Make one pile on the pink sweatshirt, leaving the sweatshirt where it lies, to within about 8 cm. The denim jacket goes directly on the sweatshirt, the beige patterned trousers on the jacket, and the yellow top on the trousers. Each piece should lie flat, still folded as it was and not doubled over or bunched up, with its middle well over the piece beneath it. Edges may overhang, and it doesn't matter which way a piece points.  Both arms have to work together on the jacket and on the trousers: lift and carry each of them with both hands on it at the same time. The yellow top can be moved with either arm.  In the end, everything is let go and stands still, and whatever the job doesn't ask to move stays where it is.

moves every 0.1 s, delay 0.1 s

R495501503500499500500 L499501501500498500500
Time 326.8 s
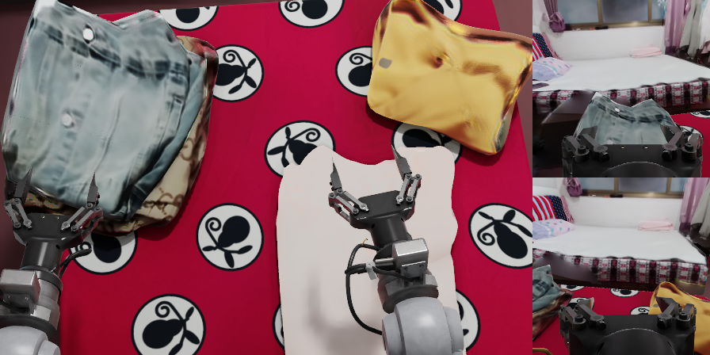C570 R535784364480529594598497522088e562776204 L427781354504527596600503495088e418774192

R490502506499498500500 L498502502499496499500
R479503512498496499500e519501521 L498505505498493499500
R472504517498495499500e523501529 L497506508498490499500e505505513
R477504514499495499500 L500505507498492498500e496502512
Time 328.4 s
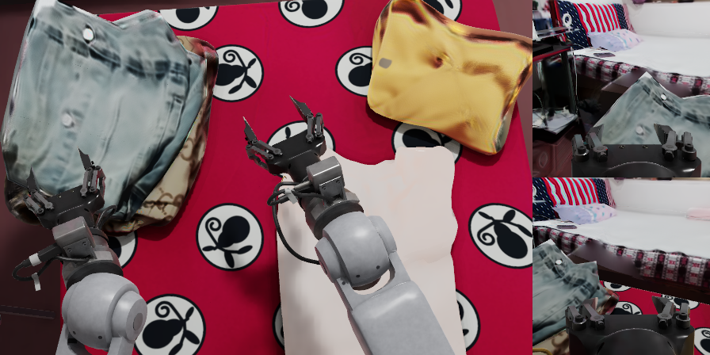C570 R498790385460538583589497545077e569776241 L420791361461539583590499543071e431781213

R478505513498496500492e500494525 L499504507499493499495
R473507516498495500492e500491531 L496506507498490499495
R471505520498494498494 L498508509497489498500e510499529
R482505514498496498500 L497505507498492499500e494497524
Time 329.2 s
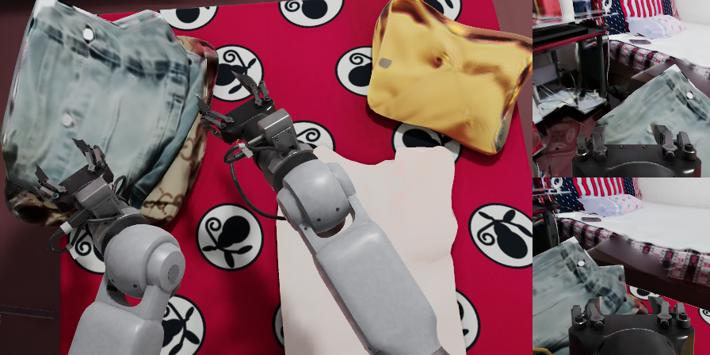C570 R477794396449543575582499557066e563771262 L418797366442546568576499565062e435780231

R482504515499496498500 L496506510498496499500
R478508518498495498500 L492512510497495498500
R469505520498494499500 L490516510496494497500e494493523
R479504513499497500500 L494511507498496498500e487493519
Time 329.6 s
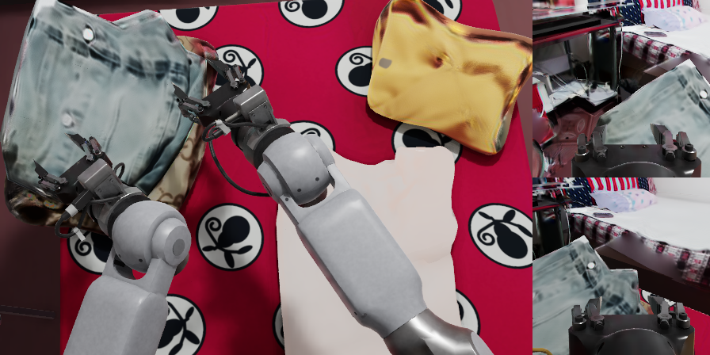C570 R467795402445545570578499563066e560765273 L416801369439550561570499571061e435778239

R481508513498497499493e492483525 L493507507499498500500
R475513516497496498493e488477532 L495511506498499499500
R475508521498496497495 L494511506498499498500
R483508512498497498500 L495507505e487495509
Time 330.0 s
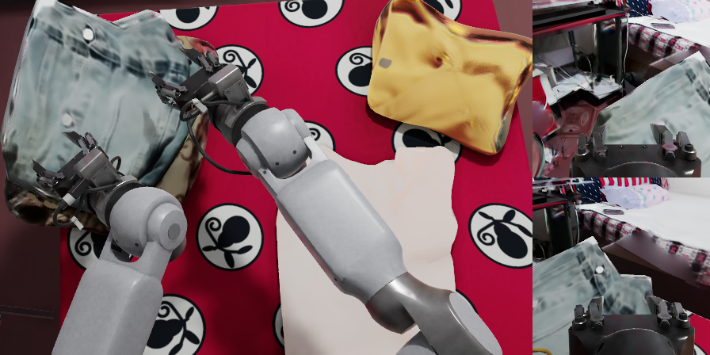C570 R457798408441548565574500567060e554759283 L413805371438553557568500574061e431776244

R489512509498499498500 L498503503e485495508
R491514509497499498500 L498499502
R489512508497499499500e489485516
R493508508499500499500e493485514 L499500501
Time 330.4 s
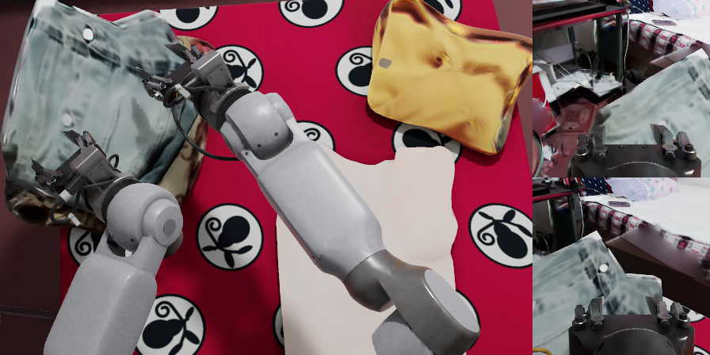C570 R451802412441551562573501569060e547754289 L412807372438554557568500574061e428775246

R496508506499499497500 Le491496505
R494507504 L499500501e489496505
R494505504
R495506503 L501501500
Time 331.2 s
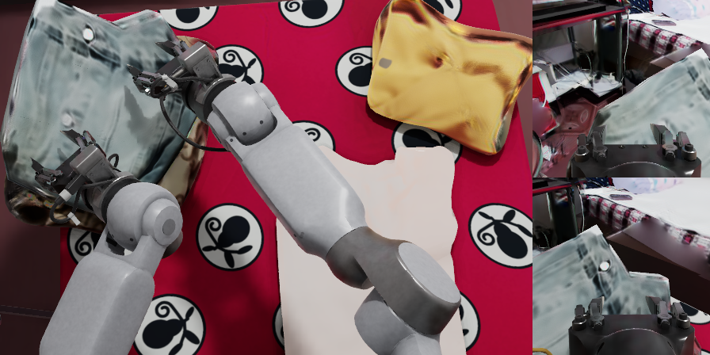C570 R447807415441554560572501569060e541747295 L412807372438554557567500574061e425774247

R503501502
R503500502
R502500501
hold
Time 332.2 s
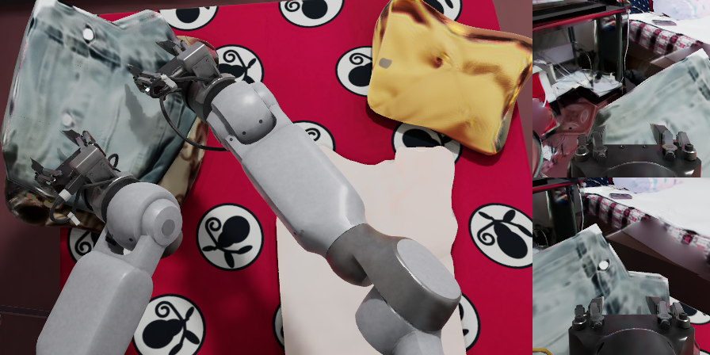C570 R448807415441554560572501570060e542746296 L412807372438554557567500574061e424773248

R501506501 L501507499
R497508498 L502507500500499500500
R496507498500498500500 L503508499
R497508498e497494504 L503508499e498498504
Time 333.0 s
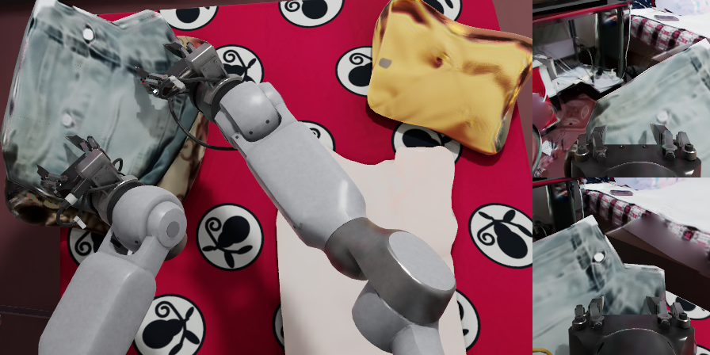C570 R449812417441555559571500570060e540744297 L413812372438555556567500575061e423773249

R496508497 L500507500
R496508497 L500507500
R496508497 L501507500
R496509497 L501508499e496498503
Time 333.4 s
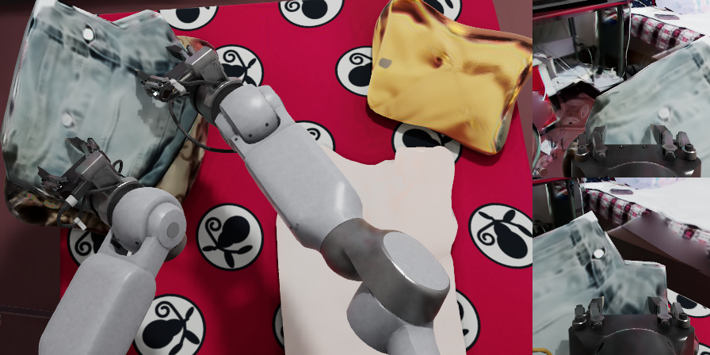C570 R449814417441554559571500570060e538744297 L412815372438555556566500575061e423773249

R496508498 L502507499e495497504
R500500500500500500500 L500500500500500500500
R500500500 L500500500
hold
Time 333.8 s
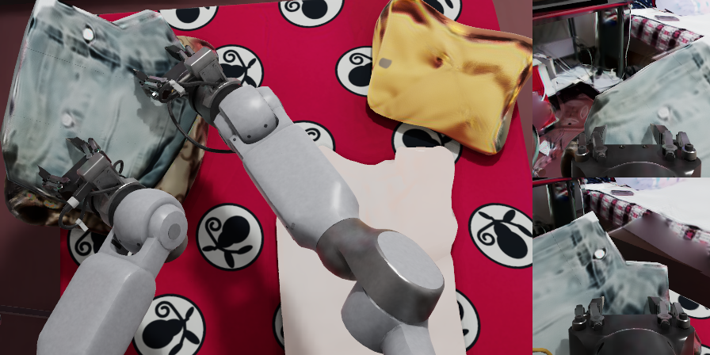C570 R449814417440554560571500570060e537744297 L413815372437554556566499575061e422772249

R499502499
R498503499500500500460 L500503500500500500460
R497505499500500500460 L500505500500500500460
R498505498500500500460 L500505499500500500460
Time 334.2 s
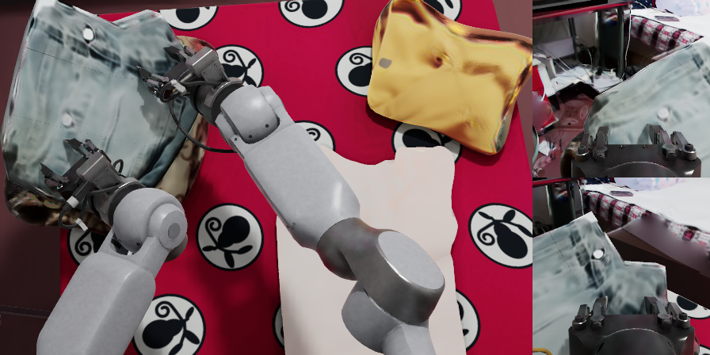C570 R449814417440553560571500570041e537744297 L412815373437554556566499575041e422772250

R500505498499500500469 L500505498499500500469
R504505500499500499481 L501505497499500500481
R504505501500501499484 L500504497499500500491
R511503494500501499485 L498502501499508500491
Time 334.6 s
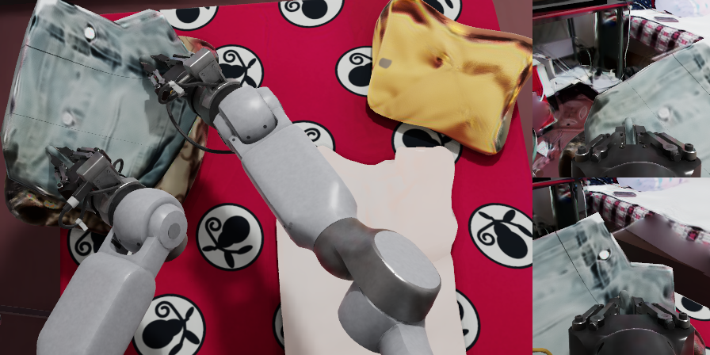C570 R447815417439553559570501571016e537744297 L412815373437554557566498575011e421772249

R519501487500501499485 L495501504499515500491
R521501481 L494501504499518500490
R518501481500501500488e538508491 L493501504500518500490e460490483
R510492489500501500489e527500497 L494494501500510501490e473492491
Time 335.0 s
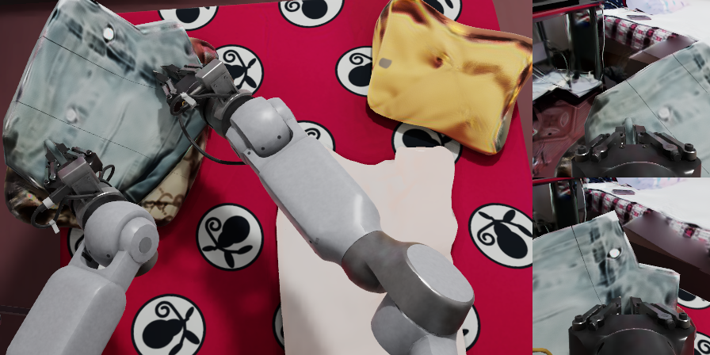C570 R453815411440553559571501571011e547748295 L411815376451554568580498559011e411771244

R504484496500500499490 L496486498
R503474502500500500491 L499476498
R503467504501500500491 L499469500
R502476505 L499477501
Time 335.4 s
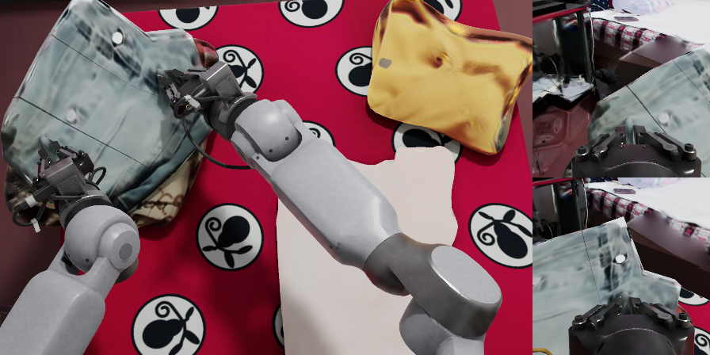C570 R455810408440555558570501571010e555747294 L410810375455555570584499555010e405769243

R500484506 L498488502
R502494504 L498497500
R502495504 L499498500
R502496504 L499498500
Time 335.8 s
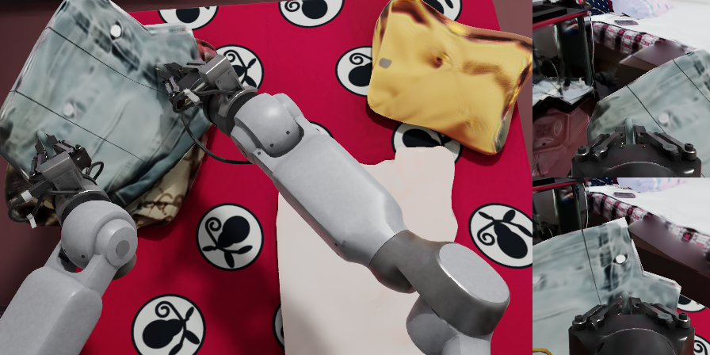C570 R455806408440554559570500571010e556746295 L410806376454554571584499555010e404768243

R502497503 L499498500
R502497503 L499498500
R501498502
R501498502
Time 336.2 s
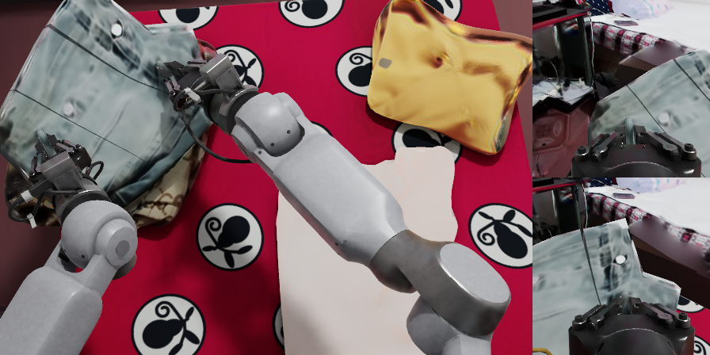C570 R455805409440554559570500571010e557746295 L410805376454554571584499555010e404768243

hold
hold
hold
hold
R504498497500501500491 L502498499
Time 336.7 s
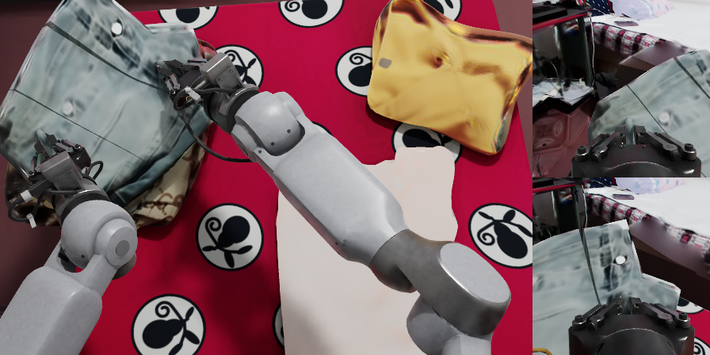C570 R455805409440554559571500571010e557746294 L410805376454554571584499555010e404768243

R508495493500502500491 L505495497500502500491
R517493485499505500491 L513490493500505500491
R522491478499506500491 L518488490500506500491
R515492481500504500491 L515492491500505499491
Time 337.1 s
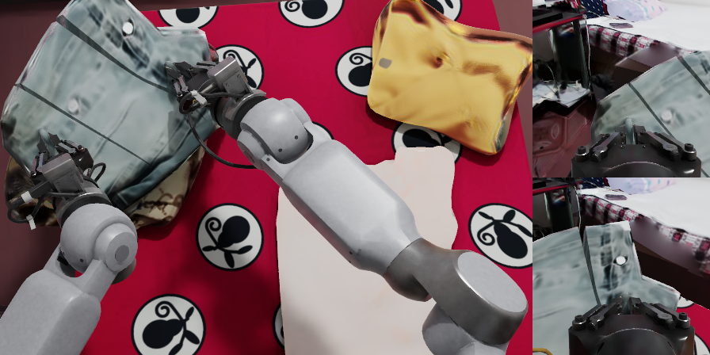C570 R461802406444554562574500567010e563748292 L413802374457554573586499551010e403768242

R515493480500504501491 L515494491499505499491
R520493476500505501491e528503484 L519494489499506500491
R526494473500506500491e532501482 L524493489500508500491
R513496482500503499491 L515497492500505500491
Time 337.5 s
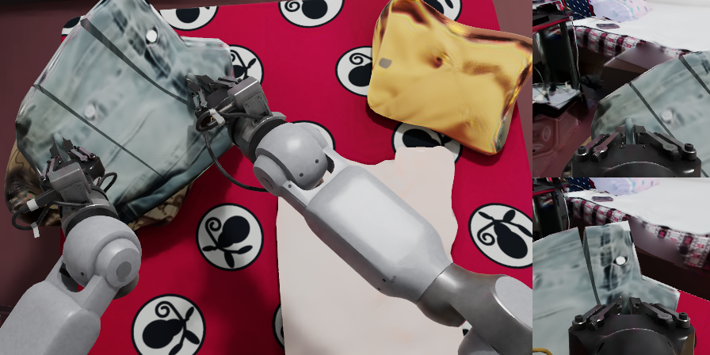C570 R470798399449554567580501560010e574751285 L420798371463554576590499544010e401768239

R512500480500503500491 L514500491500505500491
R519500476500505500491 L520500490500506499491
R526503471499507500491 L526500488499508499491
R514501480499504500491e518497490 L517500492500505500491
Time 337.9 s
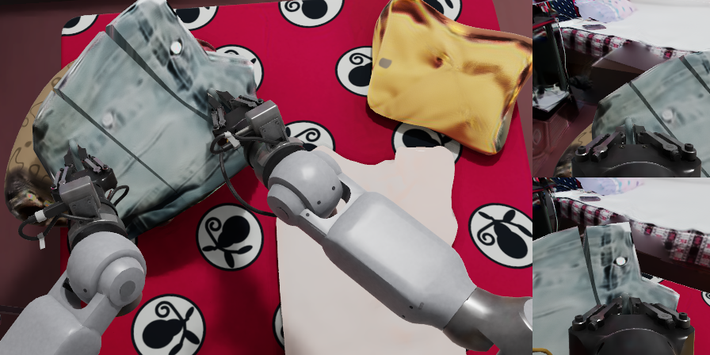C570 R479797392454554571584500554010e582752279 L427797368469554578593499537010e399767236

R514500480499504500491e518494491 L517500492500505500491
R519500476500505500491 L522501490500507500491e489494498
R524502471500506500491 L526501488500509499491e487493498
R515502480500504500491 L519501492500506499491
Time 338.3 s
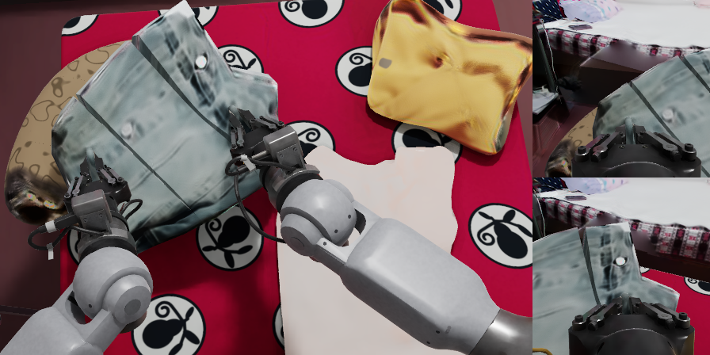C570 R488797384461554574589500547010e590751273 L434797364476554581596499530010e397767235

R513499481500504500491 L519499493500505500491
R519501476500506501491e517495485 L523501490500507500491
R524503471499506500491e521493481 L529501488500509499491
R514503479499503499491 L520502491499506499491
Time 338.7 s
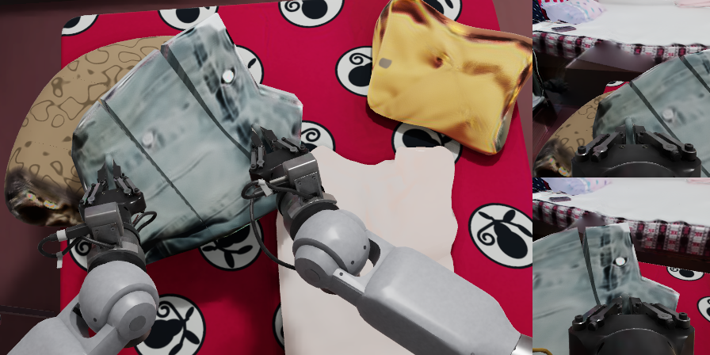C570 R497797376467554578592501538010e596751267 L441797361483554583598499521010e395765234

R513501479500504500491 L520502491499506500491e493495503
R518501475500506501491 L525501490500507499491e492494504
R524503470499507500491 L530500488500509499491
R514501480499504500491 L521499492500506499491
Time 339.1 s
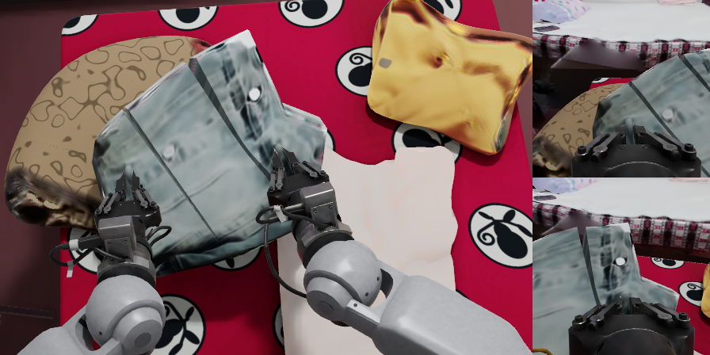C570 R506797368474554580595500531010e602749260 L449797358490554583599499513010e392764234

R513500480500504501491 L521499492500506500491
R518500476500505501491 L526500490500507500491
R524504471499506500491 L531501488500509499491
R514502480500504500491 L521500492500506499491e495495505
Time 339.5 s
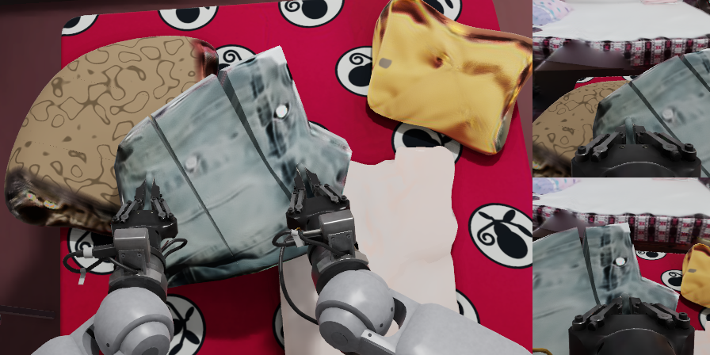C570 R515797360481554582597500523010e607748253 L457797355497554584600499504010e392763234

R513502479500504500491 L521501491500506499491e495495506
R519501475500506500491 L527499490500508500491
R524503471499507500491 L532500487500509499491
R514501481499504500491 L522500492500506499491
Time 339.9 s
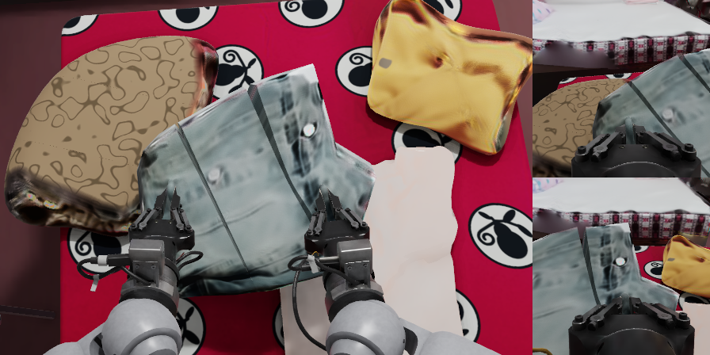C570 R523797352488554583599501514010e611745247 L465797351504554584600499496010e391762235

R514501481500504500491 L523501491500506499491
R519501476500506500491 L529500489500507500491
R524504470499506500491 L535502486499509499491e502498510
R514502480500504500491 L524500491500506499491e499496510
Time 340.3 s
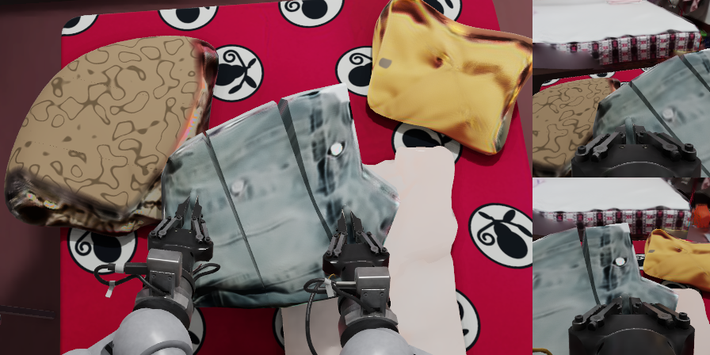C570 R532797343495554584600501505010e615742242 L474798348511554583599500487010e391763236

R513502480500504500491e505496484 L524500491500506499491
R518503475500505500491 L529501488500507499491
R524505470499507500491 L535501486500509499491
R514503480499504500491 L524500491500507499491
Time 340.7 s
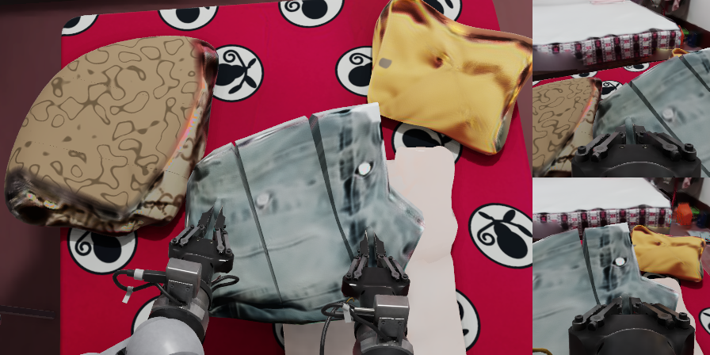C570 R540798335502553584600501497010e618738236 L483798344518554582598499479010e392762239

R513503481499503500491 L524501490499506499491
R519503476500505500491 L530502488500507500491e505499512
R524506470499506500491 L535503485500508499491e506499514
R513505480499503500491 L524503489499506499491
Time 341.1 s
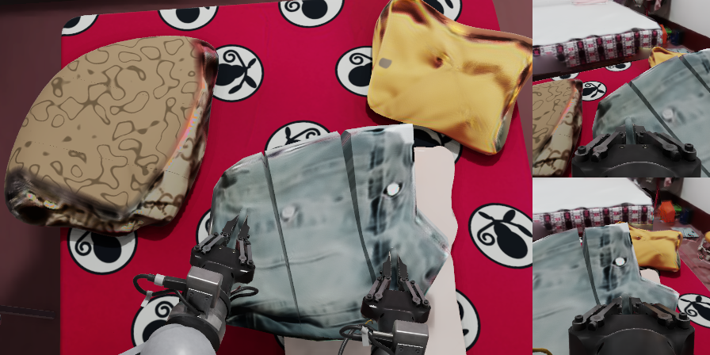C570 R549798327509553584599501489010e622733232 L493799341525554581596499471010e394763241

R514507481499502500491e505490487 L523505488499504500491
R519509477500502500491e507484485 L528508484500504500491
R525514472498503499491 L534511480500505499491
R514510481 L522509487499503499491
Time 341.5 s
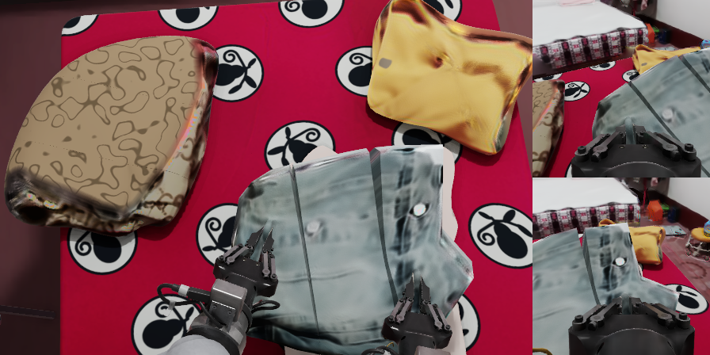C570 R557800319514553584599501483010e624727228 L502801336529554579594500466010e397764244

R512516485 L519514488
R514523484 L521521486e512506502
R517529480 L523525482e513507501
R509518487 L515515489
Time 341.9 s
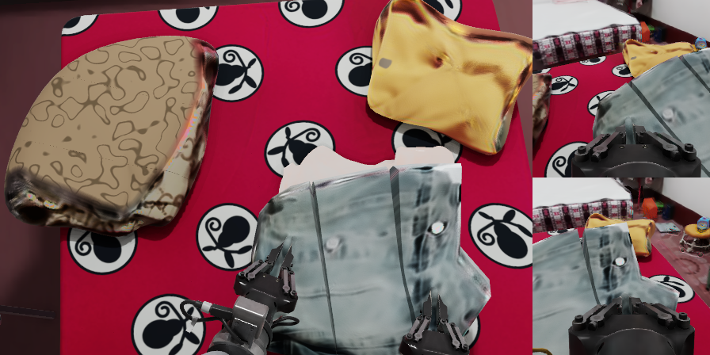C570 R564806314515553583598501482010e626722226 L509807332530554579594499465010e402767244

R503517492 L509513494
R500519494 L506516496
R500522493e495513490 L506519495
R499518493e495511491 L505516495
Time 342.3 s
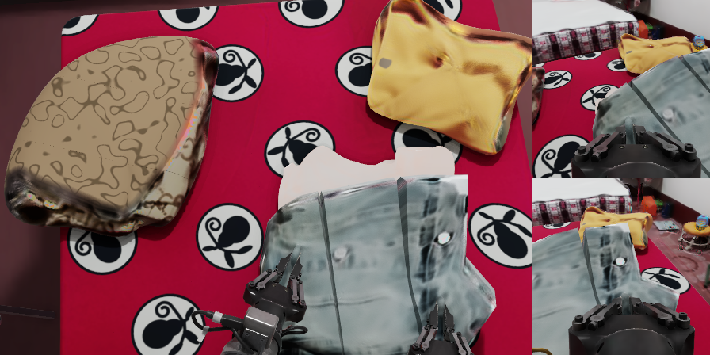C570 R567812313515553583598500482010e626723225 L512812331530554579593499465010e404768244

R499515494 L505512496
R499513495 L505510497
R499512494 L505509496
R499513494 L505509496
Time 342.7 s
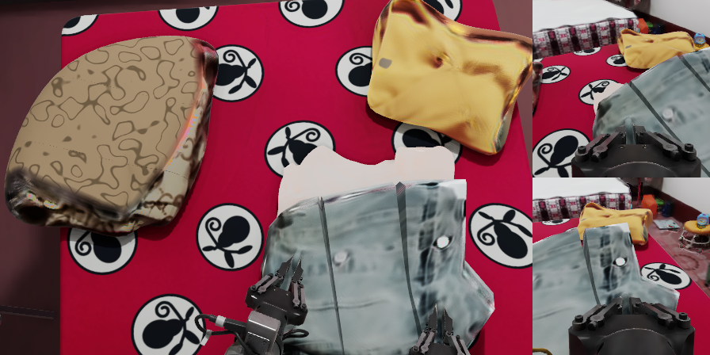C570 R567816313514553583598501483010e625725223 L512817330530554579594499465010e405768243

R499514493 L505509495
R499513493 L505509495
R499510493 L505507495
R498508494 L504505496
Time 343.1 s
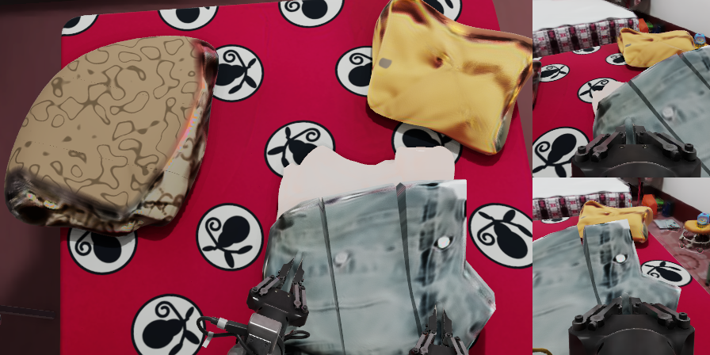C570 R567818312514553584598501483010e625727223 L513818330530553579594499465010e406769243

R498507494 L504504496
R498507494 L504504496
R498507494 L504504495
R498507494 L503504495
R498505495 L503503496
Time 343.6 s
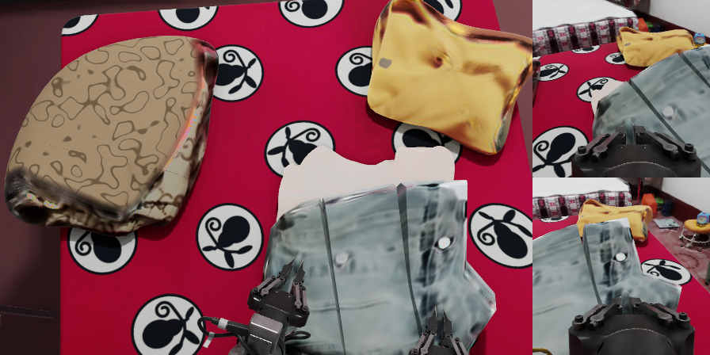C570 R567819312515553583598500483010e624727223 L513819330530554579594499465010e406769243

R498503496 L503502497
R498502497 L502501498
R499501498 L501500498
L501500499
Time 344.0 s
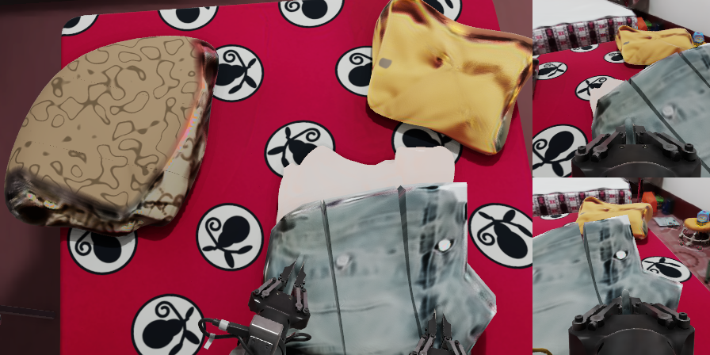C570 R567820311515554583598500483010e624727222 L513820329531554578593499464010e406769243

hold
hold
hold
hold
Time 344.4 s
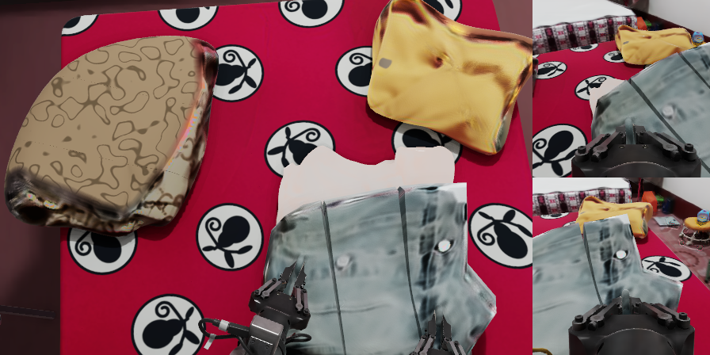C570 R567820311514554583598500483010e624727222 L514820329531554578593499464010e406769243

hold
hold
hold
hold
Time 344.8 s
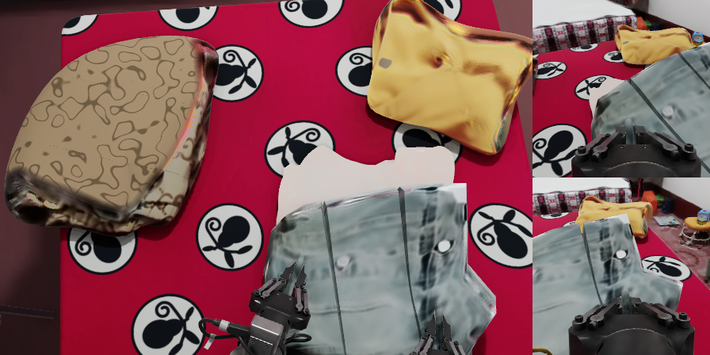C570 R567820311514554583598500483010e624727222 L514820329531554578593499464010e406769243

hold
hold
hold
hold
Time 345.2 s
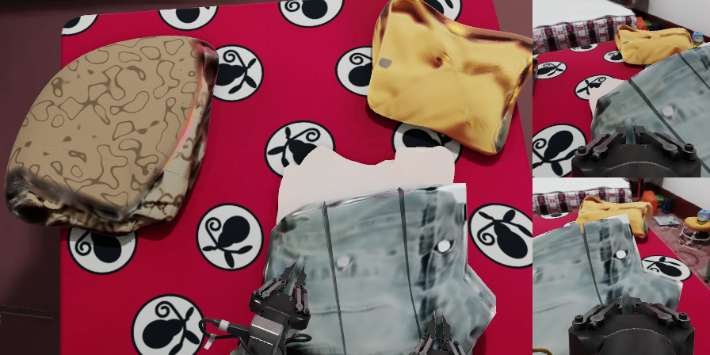C570 R567820311514554583598500483010e624727222 L514820329531554578593499464010e406769243

hold
hold
R500500500500500500517 L500500500500501500518
R500500500500500500517 L500500500500501500518
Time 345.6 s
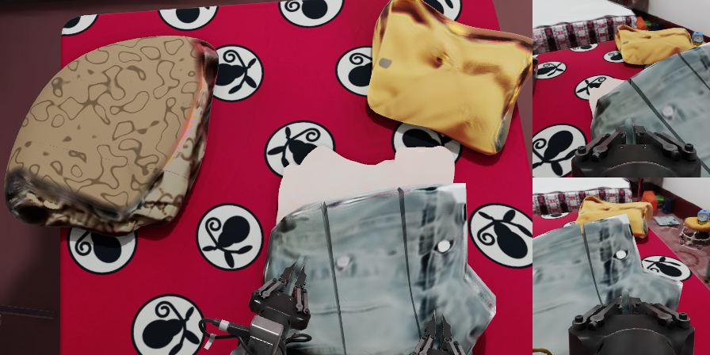C570 R567820311514554583599500483011e624727222 L514820329531554578593498464011e406769243

R500500500500501500515 L498500501500500500515
R500500500500501500505 L497499503
R499496502 L498495504
R499493503 L499491505
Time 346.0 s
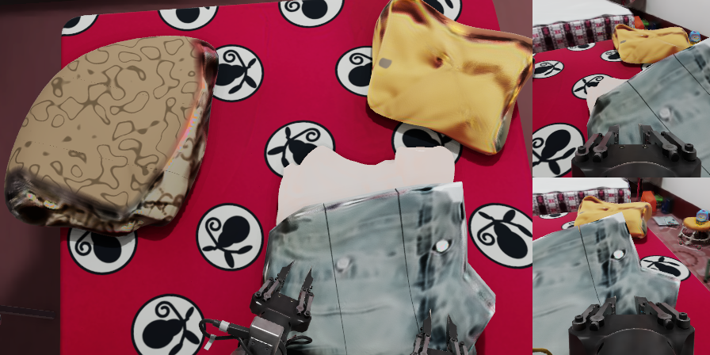C570 R567820311515554583598500482026e625727222 L514820328532554578593498463027e405769243

R499483507501499500500 L498483507
R499476511 L497476509501499500500
R489474520502498500507 L485472512502498500508
R479474527502496500507 L476473513502497499508
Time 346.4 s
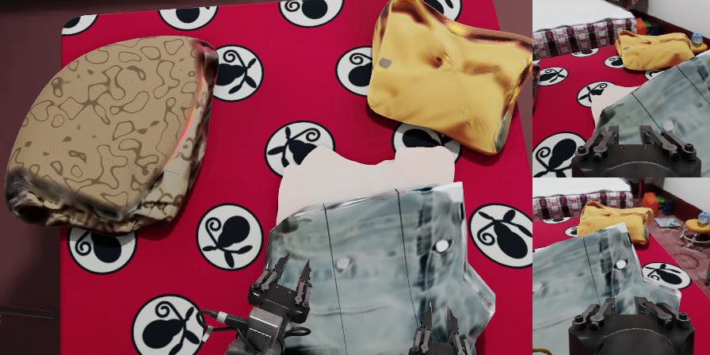C570 R566814313514554583599500484026e626724224 L513813331531554578593499464028e404768244

R475480529502495500514 L467479514503496499517
R472485528502495501511 L467484512503496499513
R473490527502495501507 L465488510502496499508e480492486
R482492519502497501500 L478491506501497499500e488496488
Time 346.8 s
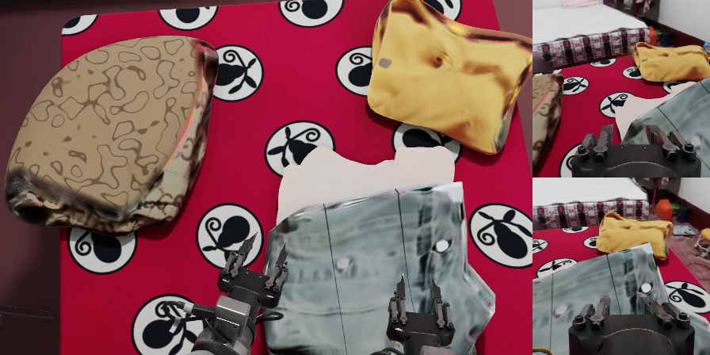C570 R556807324507553585600500491040e624728227 L500806336527551581595499469044e396764242

R484494518502497500509 L477494506501496500509
R479494522502496500509 L471494508501496500509
R474491526502495500507 L463494511502494499507
R483494518501497500500 L476495507501496499500
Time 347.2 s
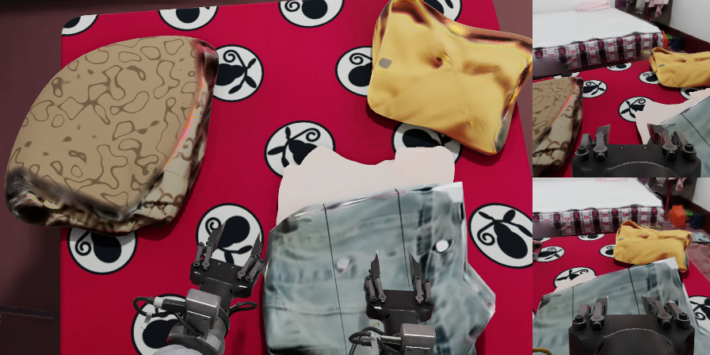C570 R547804332502551586600501498048e621734229 L489803339523549584597499474053e391761238

R482496519501497500507e490517503 L477499506500495500500
R477497523501495500507e487522505 L470499510501493500500
R475493529502495500505 L463500512501491500500e494499487
R486495520502497500500 L475501508500494500500e497501489
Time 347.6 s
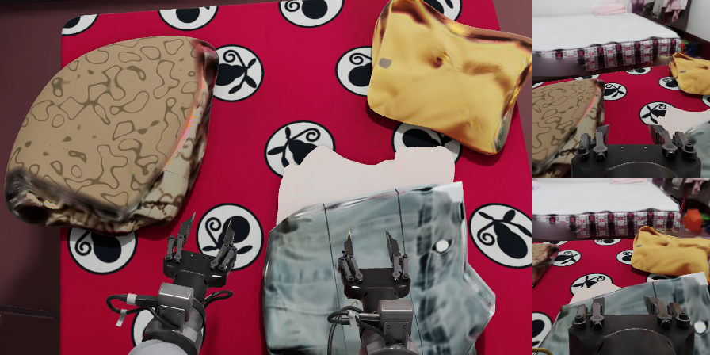C570 R538802339496550587600500505055e617741231 L478801342516548586598499483054e387759236

R484498520501497500500 L475503508500493500500
R479501523500496500500 L469504511500491500500
R474499529501495501500 L463505513499489500500
R484501519 L474504509499492500500
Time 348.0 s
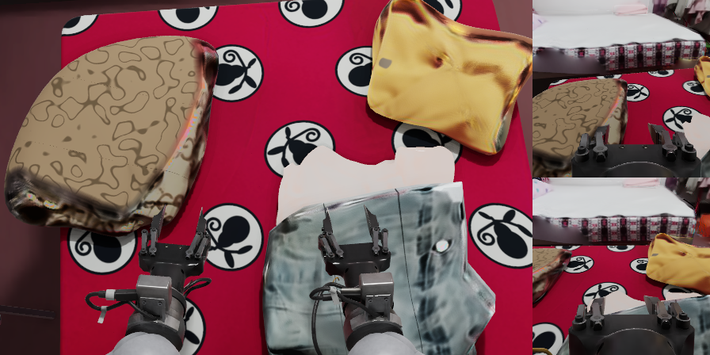C570 R529801348490549587599501511055e612747236 L467802346506548587600499494054e386759233

R484502519500497500500 L476504509500492500500
R478504523499496499500 L471506510500490500500
R475501529500495500500 L467506512500489500500
R483502520500497500500 L477505508500492500500
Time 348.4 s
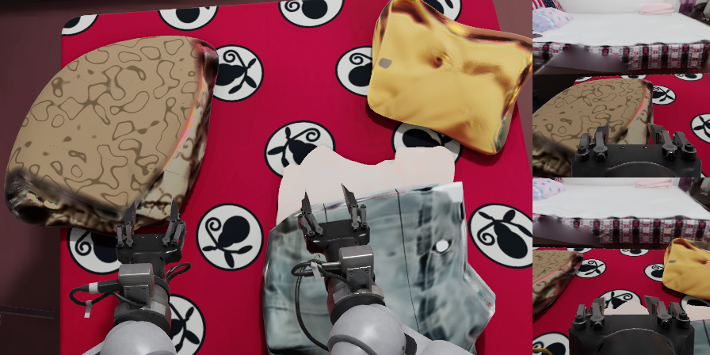C570 R521802357485549586599501517055e607752242 L455803350495548587600499507054e387760232

R485503520500497500500e485512511 L479506507500492500500e508508496
R478504523500496500500 L476508508499490500500e512510496
R477501529500496500500 L470509510499488500500
R484500521500497499500 L480506507500491500500
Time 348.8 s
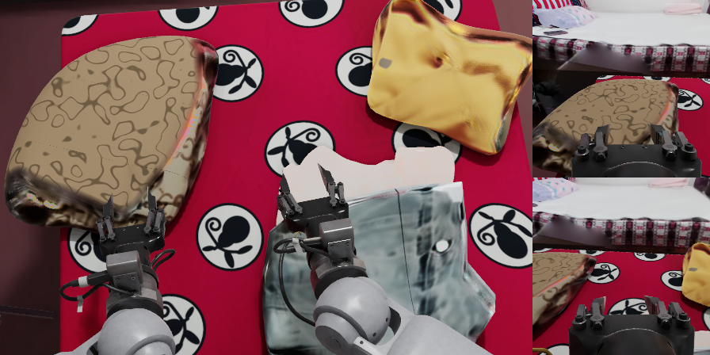C570 R512803365479549585597501523055e600756247 L446805353483549586598499520054e390763231

R483502520500497500500 L481507506500491500500
R477505523500495500500 L477508508500489500500
R475504528500495500500 L472509510500487501500
R485504520500497499500 L481507508500492500500
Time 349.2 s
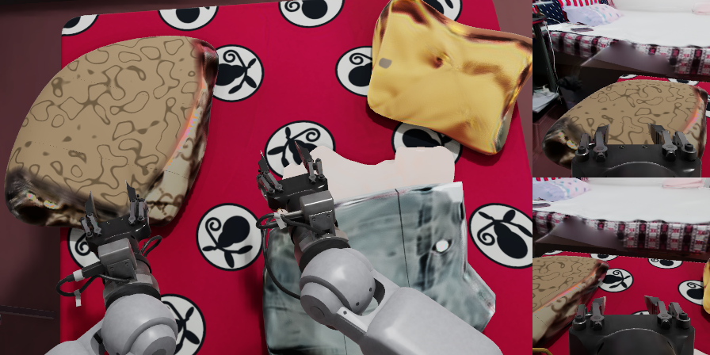C570 R503803374474549583596501530055e594759255 L437808355470549582594499534054e394765232

R484505520500497499500 L481506508500492500500e514509500
R479508523500496500500 L475507509500489500500e519511500
R475506528500495500500 L473510509499487500500
R485506520500497499500 L480507506499491500500
